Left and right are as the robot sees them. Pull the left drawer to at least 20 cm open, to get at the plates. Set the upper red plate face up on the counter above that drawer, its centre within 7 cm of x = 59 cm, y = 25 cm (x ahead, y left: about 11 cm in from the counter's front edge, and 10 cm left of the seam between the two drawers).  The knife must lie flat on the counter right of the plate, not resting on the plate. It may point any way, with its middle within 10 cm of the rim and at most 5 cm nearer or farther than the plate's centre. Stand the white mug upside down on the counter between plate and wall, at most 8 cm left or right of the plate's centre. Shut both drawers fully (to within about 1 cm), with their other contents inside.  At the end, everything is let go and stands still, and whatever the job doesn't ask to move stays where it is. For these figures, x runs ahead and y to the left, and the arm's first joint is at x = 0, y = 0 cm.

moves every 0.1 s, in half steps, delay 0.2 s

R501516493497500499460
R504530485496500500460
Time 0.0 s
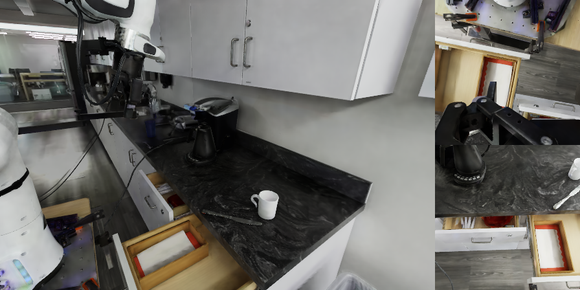C521 R432539395478596481428497570088e361460326

R508556474493500499460
R513576466490500498460
R515564471492500497464
R518568468491500495472
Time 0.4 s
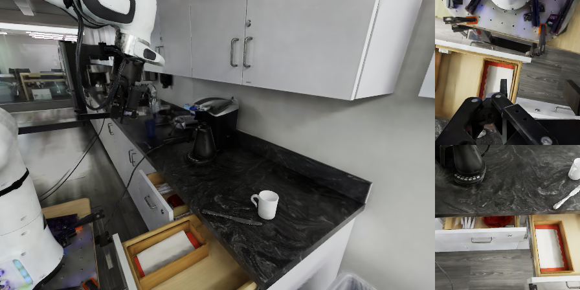C521 R432543394477595479429498570062e362459326

R519572465491502495482
R521582460490502493491
R517564466493502494500
R517568466491500495500
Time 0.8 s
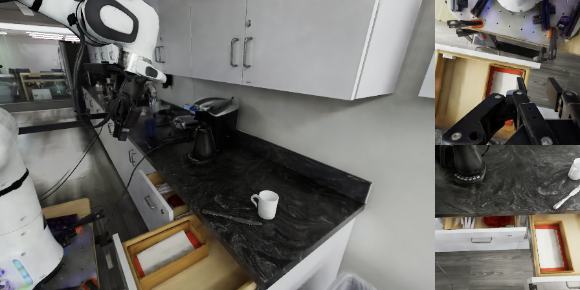C521 R432552390477594475429501570030e363459327

R519570465490500493500
R521582460489500494500
R518566468491500495500
R517570466489502494500
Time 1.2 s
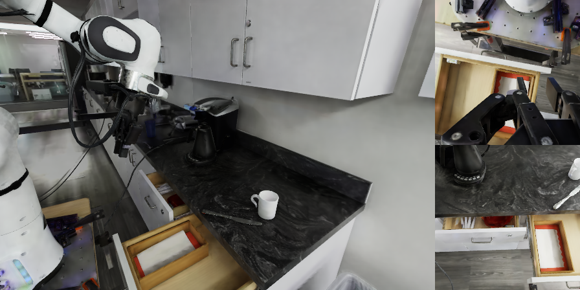C521 R434562385477593472429504570030e364458329

R517574466489502494500
R519584460488502492500
R516566468489502494500
R516568467489502494500
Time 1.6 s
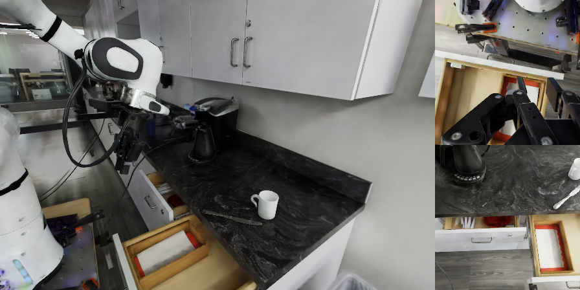C521 R435574379478592467429508570030e368456333

R517572466489502494500
R519584460488502492500
R516568468489502494500
R514572467489502494500
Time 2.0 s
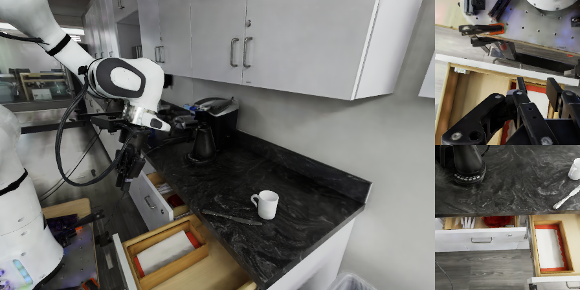C521 R436585374479590463429512569030e373455338

R516574467489502494500
R518586461488502492500
R513568470489504496500
R509574472489504496500
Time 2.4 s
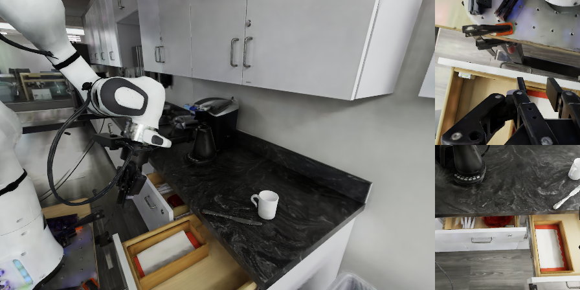C521 R438595369480589458429516569030e381453344

R507578473489502496500
R507588468489502494500
R504572476492502497500
R496578477495504498500
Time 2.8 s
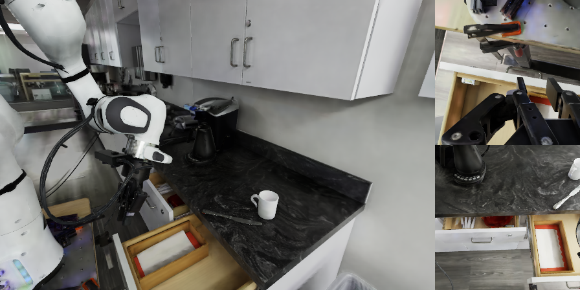C521 R438606364481587454430521568030e392454350

R495582478494502496500
R491590476494502496500
R492574482497504497500
R483578486
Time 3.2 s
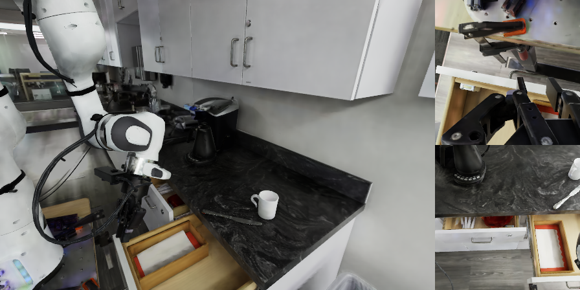C521 R437616360482585450430524567030e405456357

R479580488
R475588487
R479570492
R478576495
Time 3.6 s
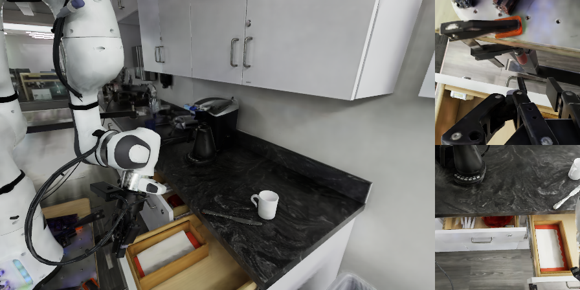C521 R434627357482584449430525567030e417461362

R482578499
R484580499
R487568500
R494562501
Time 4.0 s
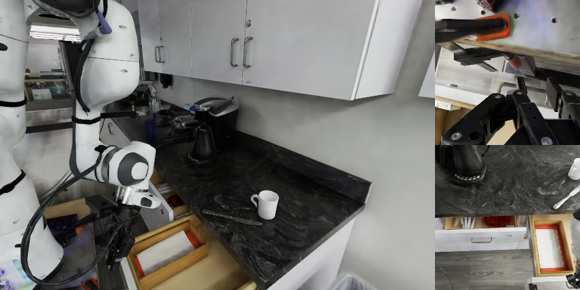C521 R430635356481585450430525567030e427467366

R502556504
R506550504
R508544503
R508538503
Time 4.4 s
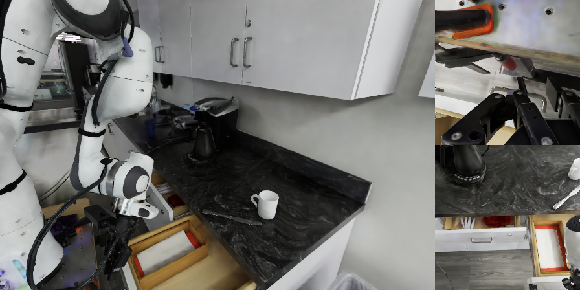C521 R427645355481584450430524567030e436475373

R506530504
R506526504
R506524504
R508524503
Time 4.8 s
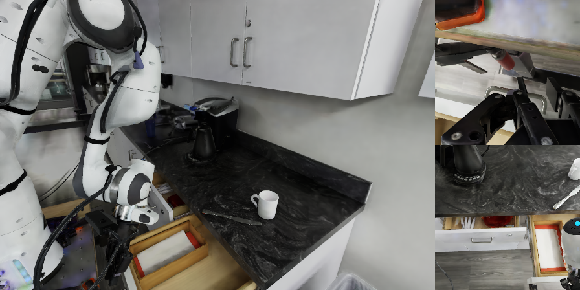C521 R427649355481584449430524567030e440481376

R508524503
R508520503
R506514504e512514503
R506508504e508508499
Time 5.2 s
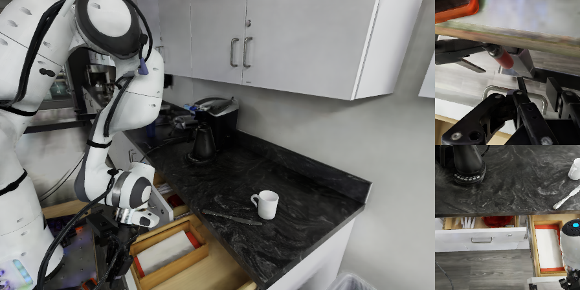C521 R427652355481584449430525567030e441483378

R507506506
R507504506
R506504504
R503504503
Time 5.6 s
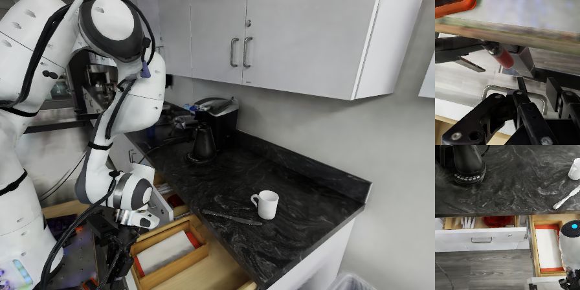C521 R427653355481584449430525567030e442484378

hold
hold
hold
hold
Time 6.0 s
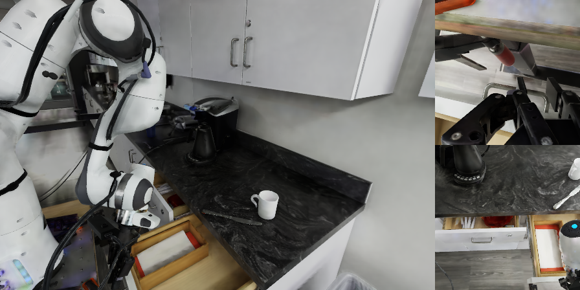C521 R428653355482584449431526568030e443485378

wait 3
R508500507
R518500516
R530502522499500498500
R536502525
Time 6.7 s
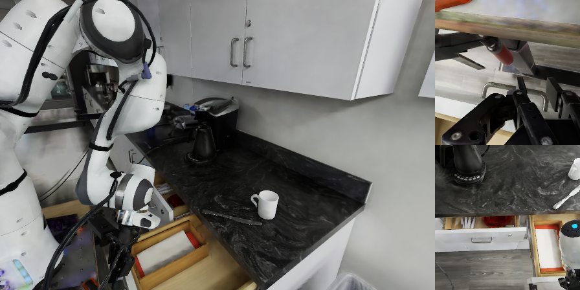C521 R428653356482585450431525568030e443485378

R548500529499498492500
R566500543503496483500
R586502558506496475500
R599502569511496466500
